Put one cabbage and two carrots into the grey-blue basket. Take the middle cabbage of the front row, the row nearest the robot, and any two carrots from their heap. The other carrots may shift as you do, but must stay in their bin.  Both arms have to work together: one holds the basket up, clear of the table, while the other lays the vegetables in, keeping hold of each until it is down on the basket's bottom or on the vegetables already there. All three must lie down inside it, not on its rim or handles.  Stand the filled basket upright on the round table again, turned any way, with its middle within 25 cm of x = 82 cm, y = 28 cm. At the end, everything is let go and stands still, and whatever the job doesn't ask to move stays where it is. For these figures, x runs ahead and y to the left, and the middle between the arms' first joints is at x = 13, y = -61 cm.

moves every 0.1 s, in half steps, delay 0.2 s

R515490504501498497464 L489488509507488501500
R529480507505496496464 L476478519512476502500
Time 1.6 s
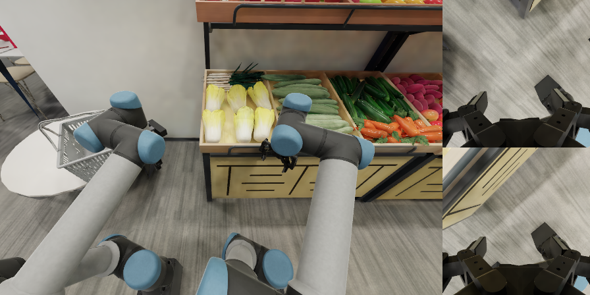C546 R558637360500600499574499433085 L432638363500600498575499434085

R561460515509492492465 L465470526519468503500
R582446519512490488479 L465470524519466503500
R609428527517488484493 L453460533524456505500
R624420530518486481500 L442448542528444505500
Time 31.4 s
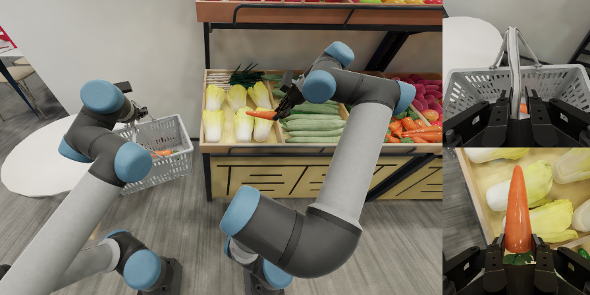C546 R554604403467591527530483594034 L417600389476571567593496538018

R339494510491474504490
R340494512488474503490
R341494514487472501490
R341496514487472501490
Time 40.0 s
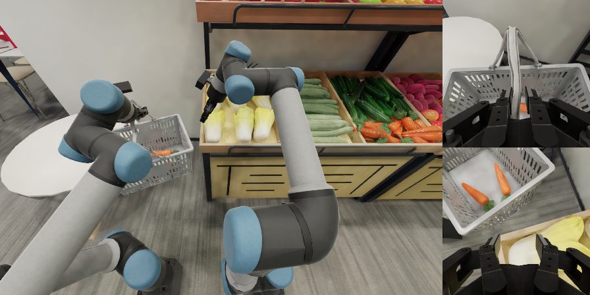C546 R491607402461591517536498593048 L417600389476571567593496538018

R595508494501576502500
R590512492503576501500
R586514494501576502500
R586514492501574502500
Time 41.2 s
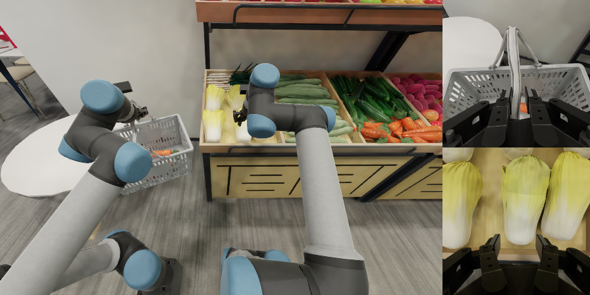C546 R532614400500590543600500501048 L417600389476571567593496538018

R499496498
R499496498
R499496498
hold
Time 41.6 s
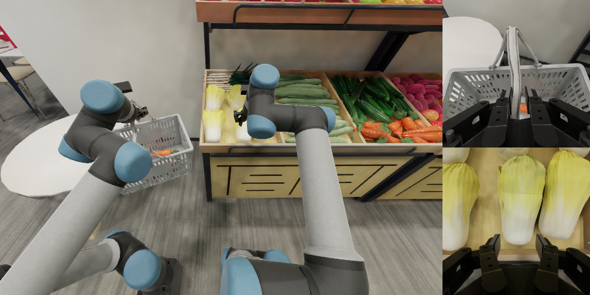C546 R532614400500590544600500501048 L417600389476571567593496538018

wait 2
R498518505500504500536
R497536512500508500536
R493566525500514500536
R494580533500516500524
R494582533498512501513
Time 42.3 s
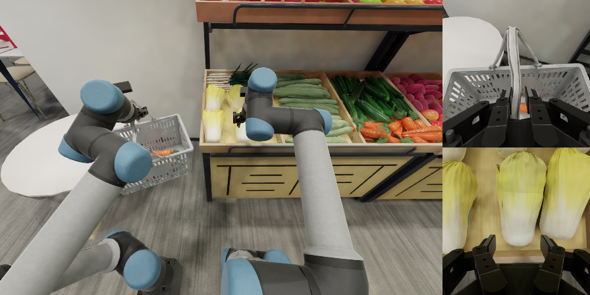C546 R531619401502590544600500497072 L417600389476571567593496538018

R497570529498508501500
R499556524
R501550523
R502542519
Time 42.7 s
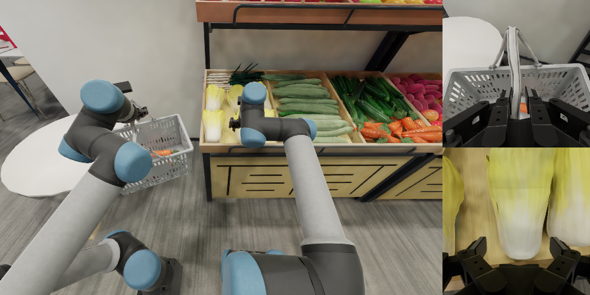C546 R531633407504590544600500490085 L417600389476571567593496538018

R502540519
R500526511
R501514506
R501504502
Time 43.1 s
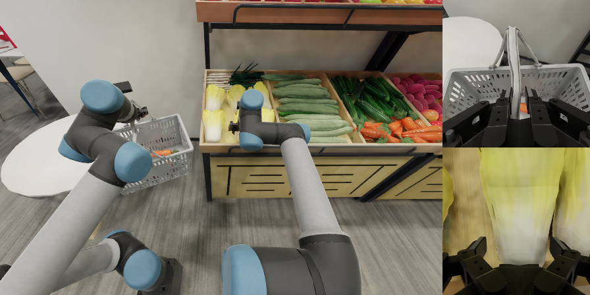C546 R531638410504590544600500490085 L417600389476571567593496538018

R501504502
hold
hold
hold
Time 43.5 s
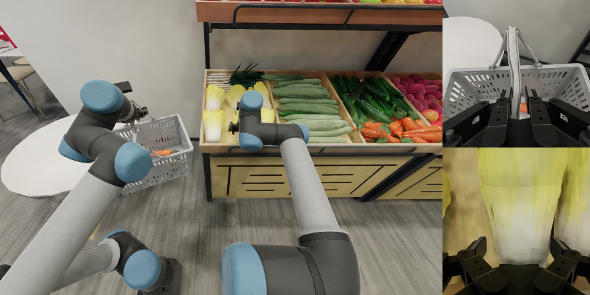C546 R531639410504590543600500490085 L417600389476571567593496538018

R500500500500500500460
R500500500500500500460
R500500500500500500460
R500500500500500500460
R500502500500500500460
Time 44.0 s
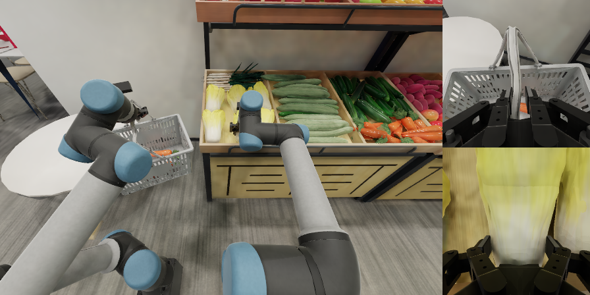C546 R531639410504590543600500490065 L417600389476571567593496538018

R500502500500500500460
R500502500500500500460
hold
hold
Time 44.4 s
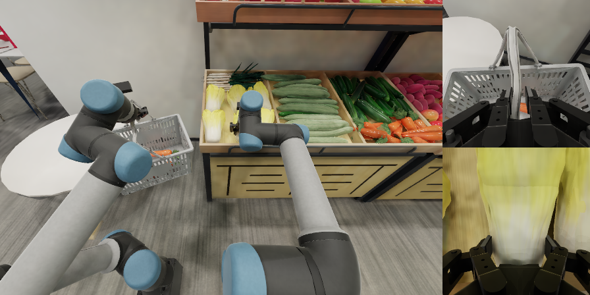C546 R531638410504590544600500490065 L417600389476571567593496538018

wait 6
R500486496
R499470494
R495442489
R493424488500498500490
R483394481500488500490
R477378477500478500490
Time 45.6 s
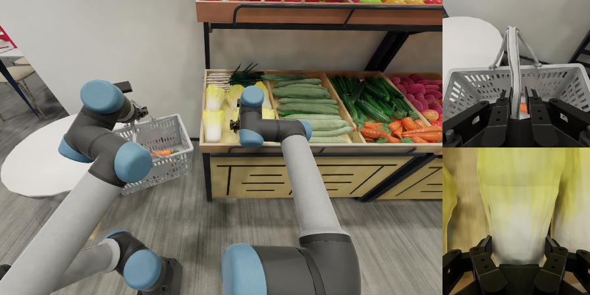C546 R531631409504590543600500490065 L417600389476571567593496538018

R452374479498456501490
R435384484496444502490
R413420500493432505490
R406450510492432506490
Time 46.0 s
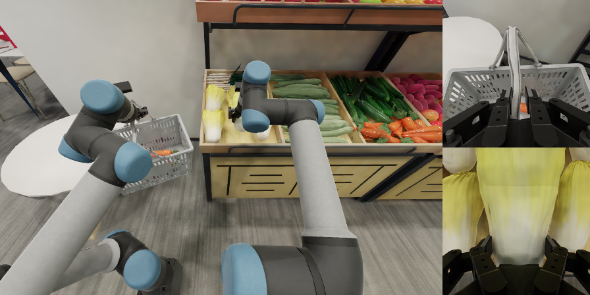C546 R523610406494591541599500514065 L417600389476571567593496538018

R399478519489428505490
R400484521488430503490
R410488519489436505490
R422490516489444505490
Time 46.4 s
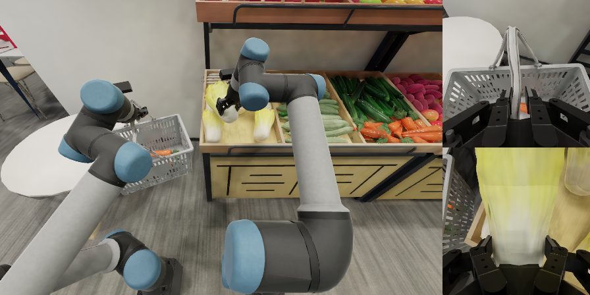C546 R506604408476593528584505554065 L417600389476571567593496538018

R444492511493460503490
R457492507494472502490
R479494502498488501490
R491494499500494500490
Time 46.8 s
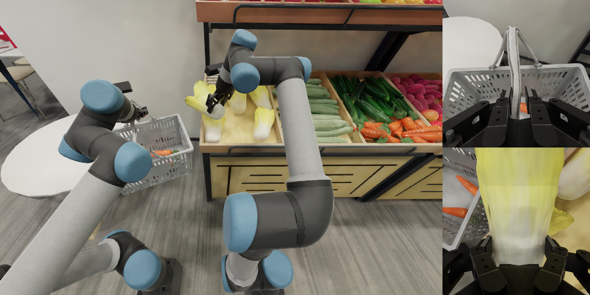C546 R495603411468594514564511576065 L417600389476571567593496538018

hold
R499496498
R499496498
R499496498
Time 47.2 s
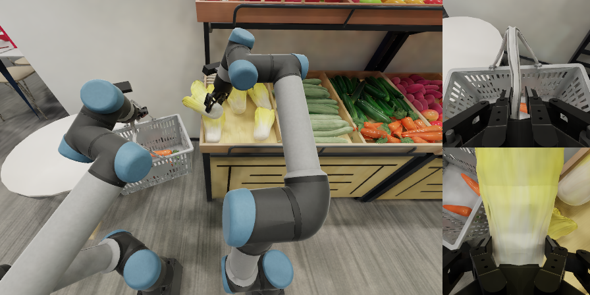C546 R494602411468594514563511577065 L417600389476571567593496538018

R499498498
R499498498
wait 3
R482500493496496502490
R463504485492492501490
R429508472484484498490
R406512464479478496490
R386514457474474496490
R382518457475472498490
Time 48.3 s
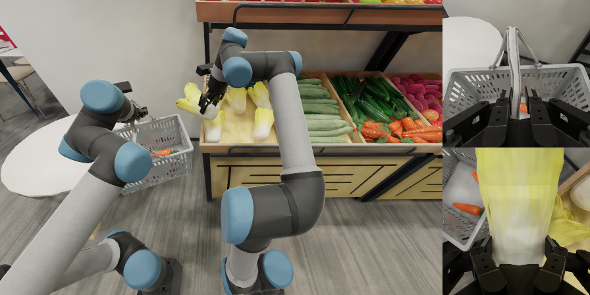C546 R483603406467594503557517581065 L417600389476571567593496538018

R384526458476470499490
R389534460477466501490
R406550468479464507490
R418560476482460510490
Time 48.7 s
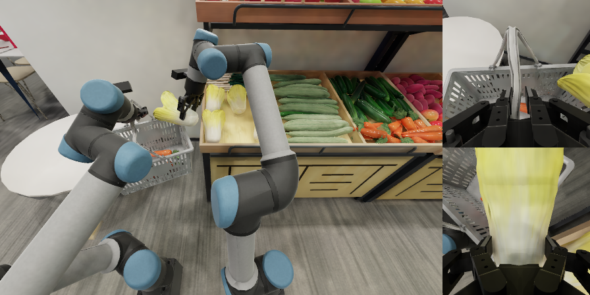C546 R462607398469594483541529586065 L417600389476571567593496538018

R435570486487460514490
R443572489487460516490
R450576491492462517490
R451578493496462515490
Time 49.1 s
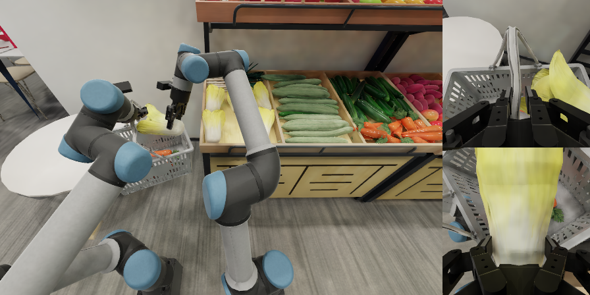C546 R449618394468589467516540591064 L417600389476571567593496538018

R455582495505462513490
R458582498512464512490
R464578498520470511490
R471570499524474509490
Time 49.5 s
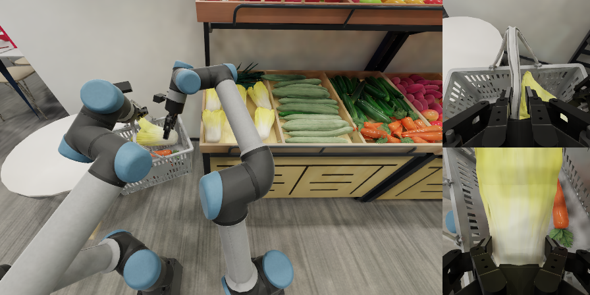C546 R440633393469587461487536592064 L417600389476571567593496538018

R475562498527478508490
R475560498527480506490
R472558495524482505490
R469558494522484506490
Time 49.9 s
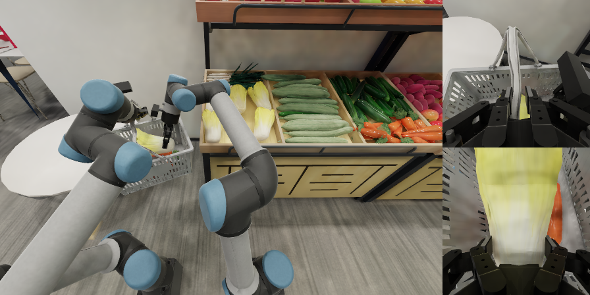C546 R435644393469591472473520594064 L417600389476571567593496538018

R464556492519488505490
R461558490517490504490
R459556489514492503490
R458556488515494504490
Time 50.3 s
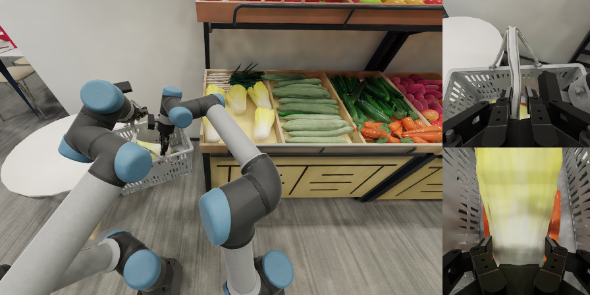C546 R429653392468593480466509593064 L417600389476571567593496538018

R462548488512496503490
R467544490512496502490
R482526494506498499490
R494516496
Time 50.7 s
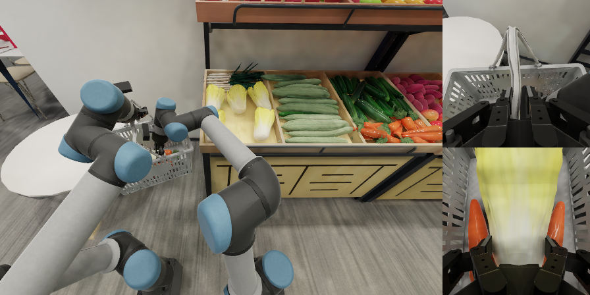C546 R422662390467593486462500592064 L417600389476571567593496538018

R502506499
R503504501
hold
hold
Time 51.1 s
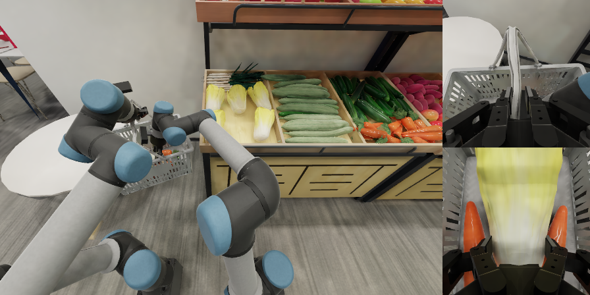C546 R421663389467594487462499592064 L417600389476571567593496538018

hold
R500504500
R500506500
R500508500
R501508502
R500508500
R500506500
R500506500
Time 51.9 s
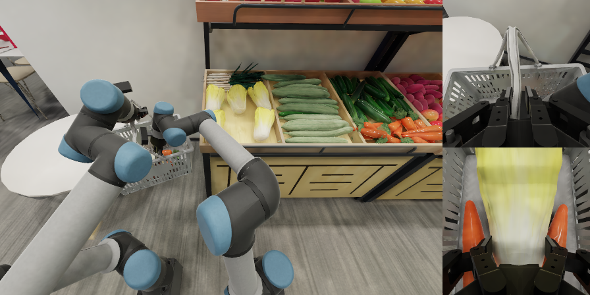C546 R421664389467594487462499592064 L417600389476571567593496538018

R500506500
R500508500
R500508500
R501508502
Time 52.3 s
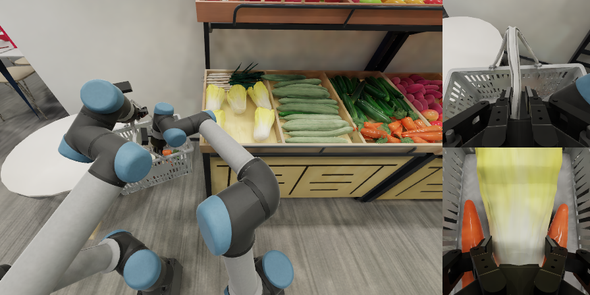C546 R421665389467594487462499592064 L417600389476571567593496538018

R500506500
R500508500
R500508500
R500508500
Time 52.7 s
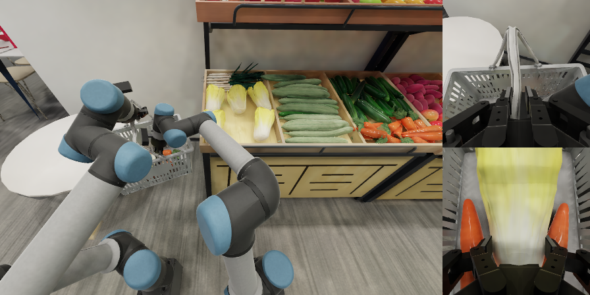C546 R421666389467594487462499592064 L417600389476571567593496538018

R500500500
hold
hold
hold
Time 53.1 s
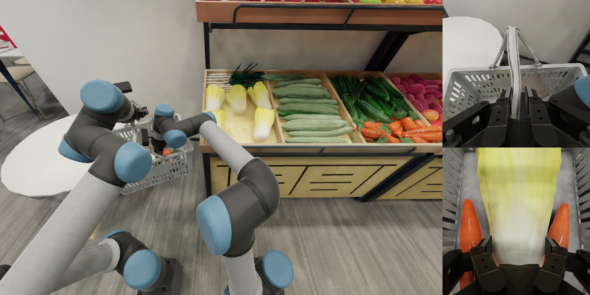C546 R421666389467594487462499592064 L417600389476571567593496538018

R500504500
R500506500
R500506500
hold
hold
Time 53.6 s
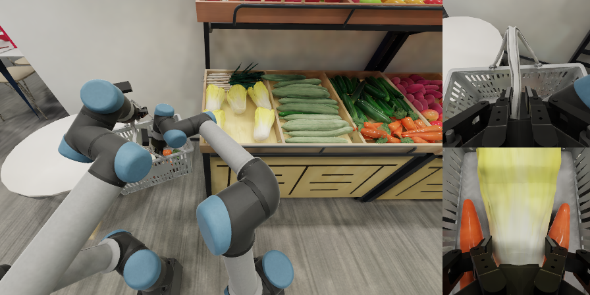C546 R421666389467594487462499592064 L417600389476571567593496538018

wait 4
R500502500500500500521
R500502500500500500521
R506486504499500503521
R514470507499500503515
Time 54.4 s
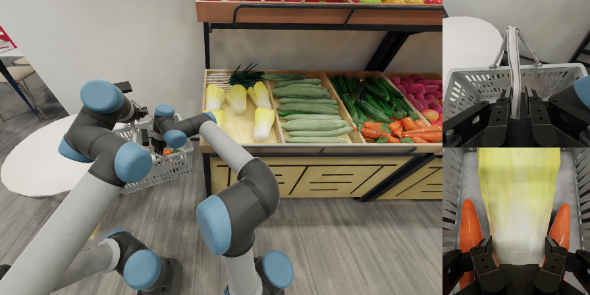C546 R421667389467594487462499592069 L417600389476571567593496538018

R525442513499500507500
R533422516499500509500
R540404522498500512500
R543400523498500510500
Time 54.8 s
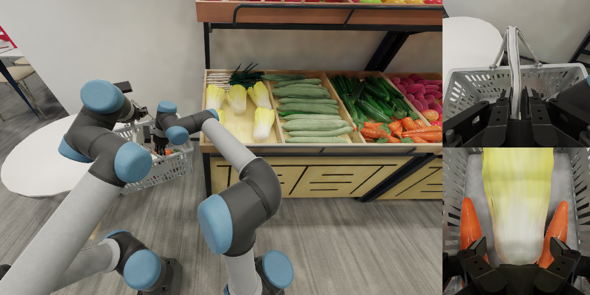C546 R425660391464592486462499592085 L417600389476570567593496538018

R549390523498500510500
R555384522498500512500
R567370524498500512500
R576364524498500512500
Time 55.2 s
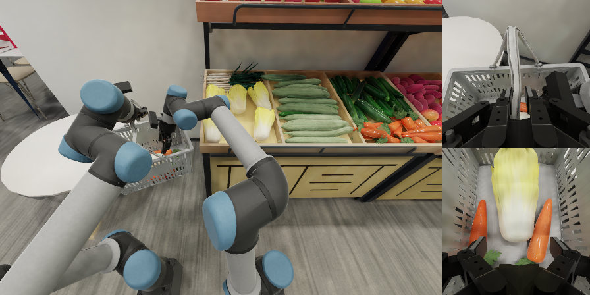C546 R434642395459590484462500592085 L417600389476570567593496538018

R591366520499504509500
R604376514501508506500
R623398504501514502500
R634414497503518501500
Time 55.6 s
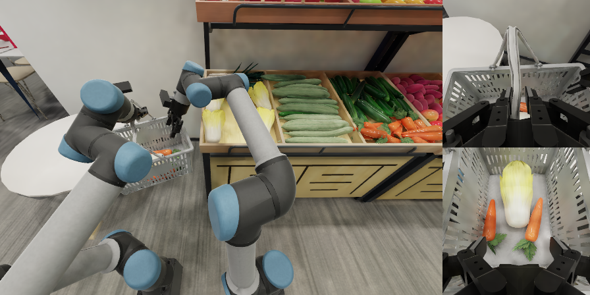C546 R449621399454587483464499593085 L417600389476570567593496538018

R644432491504524498500
R647440487505526496500
R635452486504522494500
R620458486504520494500
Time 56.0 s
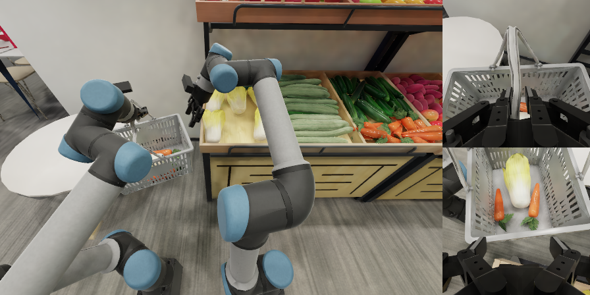C546 R474608399453588490477499597085 L417600389476570567593496538018

R585468490503514497500
R562476493502512499500
R528486495
R513490495
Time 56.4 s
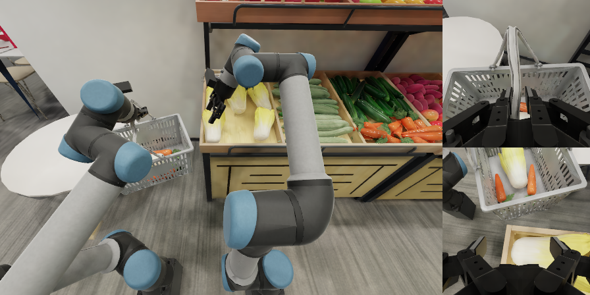C546 R493603397455589496487498599085 L417600389476571567593496538018

R500492496
R500494496
R499494498
hold
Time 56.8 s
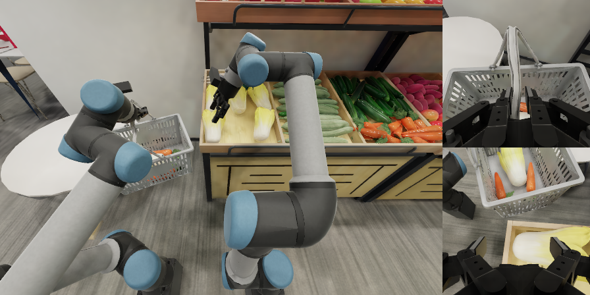C546 R494602397455589496488498599085 L417600389476571567593496538018

hold
hold
hold
L474504511498498501490
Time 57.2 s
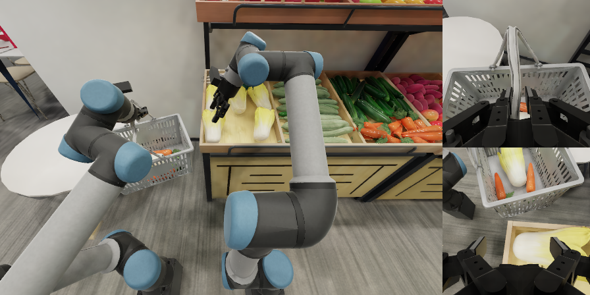C546 R494601397455589497488498599085 L417600390476571567593496538017

L450506519498496501490
L423510529498492501490
L419508530500492500490
L400512541500490500490
L385514547501490502490
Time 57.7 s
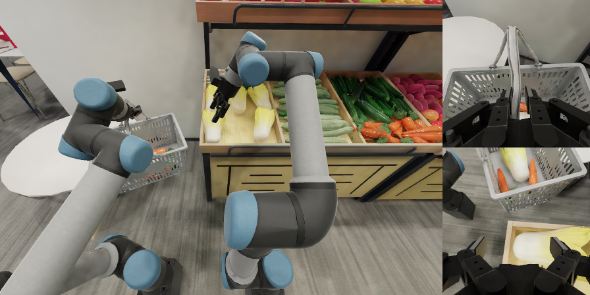C546 R494601397455589497488498599085 L406601394473571565591497541017

L373514550499488503490
L373514548498488501490
L373512548498488501490
L373512550500488500490
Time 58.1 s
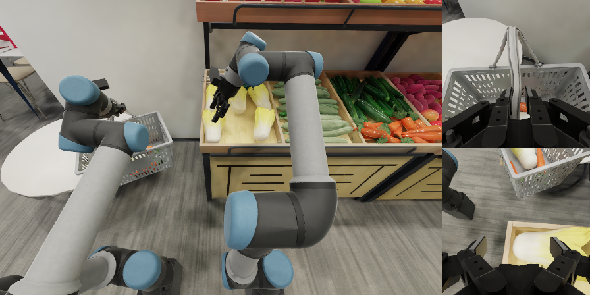C546 R494601397455589497488498599085 L385604402468571562588498547017

L373512550501488502490
L373512550500488500490
L373514550500488500490
L373512550500488500490
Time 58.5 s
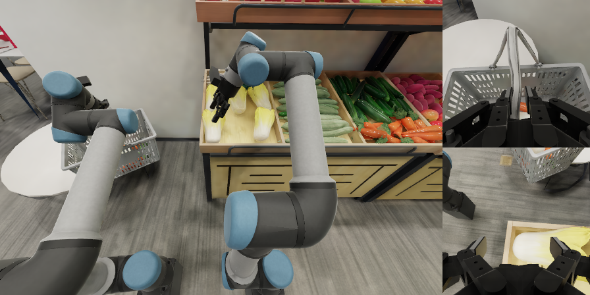C546 R494601397455589497488498599085 L362607411463572560584498554017

L373512550498488501490
L373512548498488501490
L379514547498490501490
L382518544501490502490
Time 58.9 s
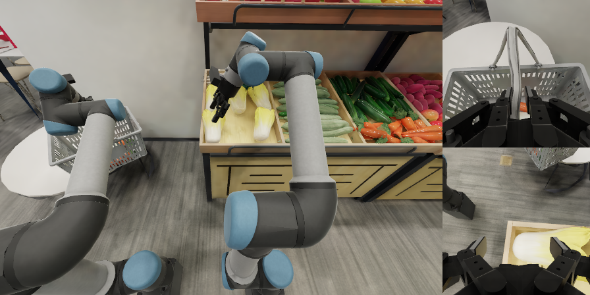C546 R494601397455589497488498599085 L336610421459572555580499561017

L399526539501492502490
L412532533501494502490
L435536526
L444536522
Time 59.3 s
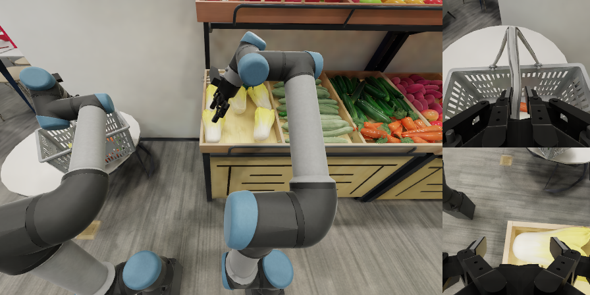C546 R494601397455589497488498599085 L320614427456572553577500564017

L453538518
L455538517
L461534515
L464532513
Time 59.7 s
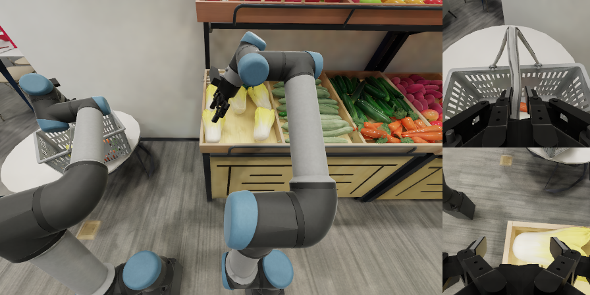C546 R494601397455589497488498599085 L311621431456572553577500564017

L478518509
L489506505
L498496501
hold
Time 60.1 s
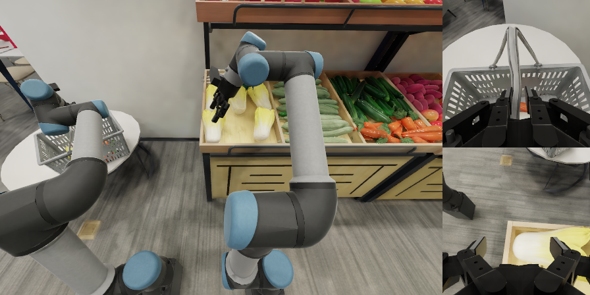C546 R494601397455589497488498599085 L307626432456572553577500564017

L498500501
L498502501
L498504501
L499506498
L499508498
L499510498
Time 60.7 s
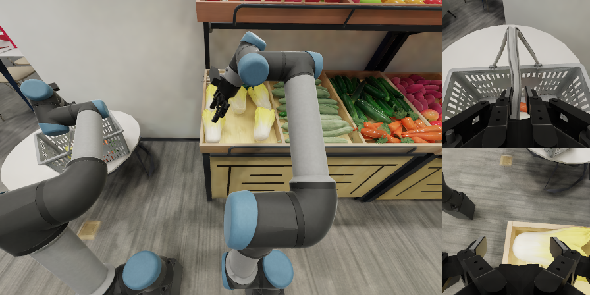C546 R494601397455589497488498599085 L307626433455572553577500564017

L499504498
L499504498
L499506498
L500506500
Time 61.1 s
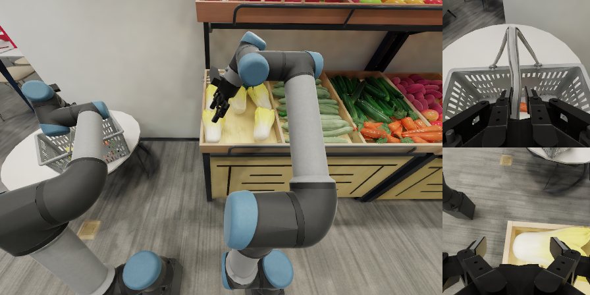C546 R494601397455589497488498599085 L307627432455572553577500564017

L499508498
L500500500
hold
hold
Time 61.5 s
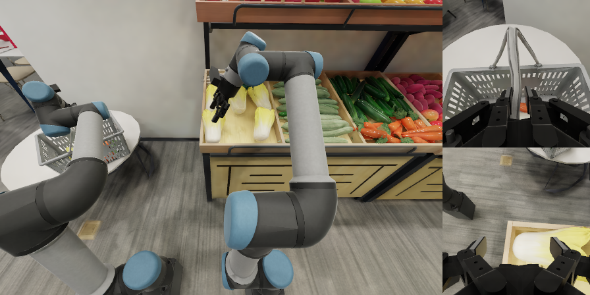C546 R494601397455589497488498599085 L307627433455572554577500564018

L500504500
L500506500
L500506500
L500504500
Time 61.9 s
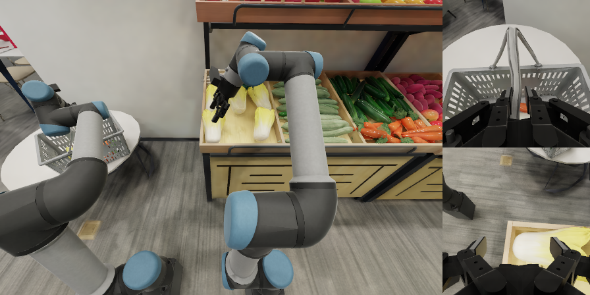C546 R494601397455589497488498599085 L307627433455572554577500564018

hold
hold
hold
L500504500500500500540
L500504500500500500540
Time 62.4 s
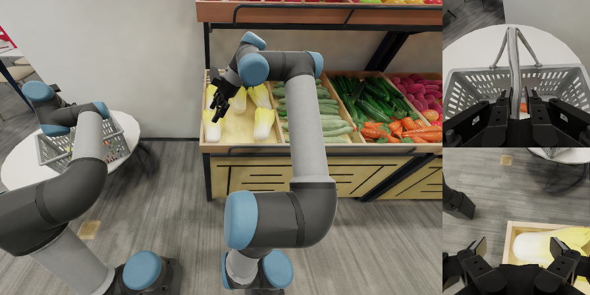C546 R494601397455589497488498599085 L307627433455572554577500564018

L500504500500500500540
L500502500500500500540
L507488491500500500540
L516474480500500500530
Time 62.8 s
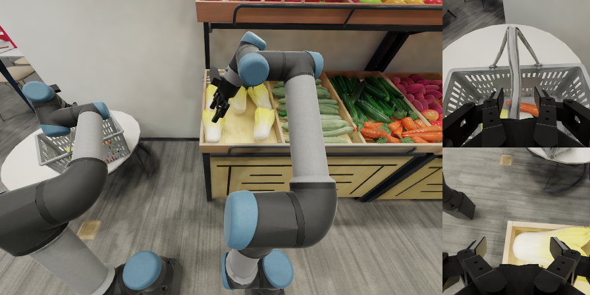C546 R494601397455589497488498599085 L307627433455572554577500564055

L529450466499500498517
L537434458497500497500
L542404451490500491500
L543384449484500487500
